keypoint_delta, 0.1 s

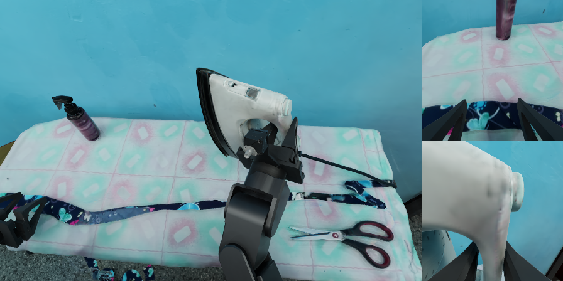R 104 362 256, 42 -14 90, 86 -27 -44, 26. L -440 510 180, 17 50 85, 98 0 -20, 61. Camera 560, -6 85 53, 100 7 0

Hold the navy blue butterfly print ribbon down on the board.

R499496486511492493464501518 L500500500496500501504500499
